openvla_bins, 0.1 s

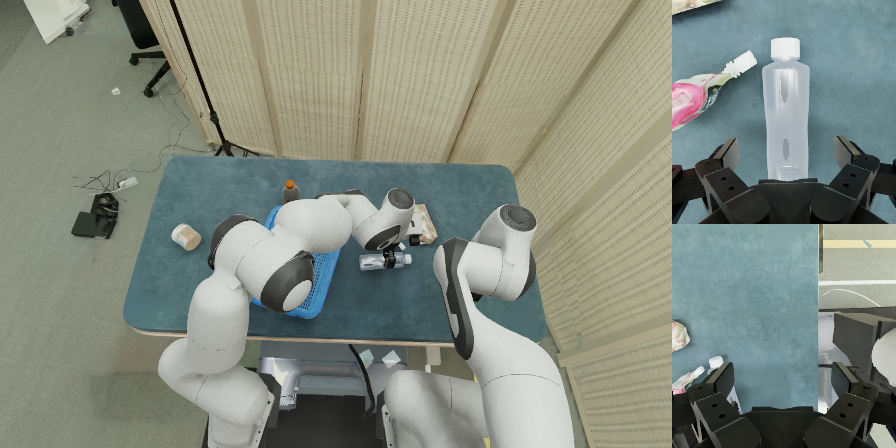R 339 146 1023, -2 49 87, -8 87 -49, 85. L 160 94 1280, -2 49 87, 10 87 -48, 85. Camera 1255, 2 -48 -88

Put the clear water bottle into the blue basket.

128 128 128 128 128 128 255 128 128 128 128 128 128 254
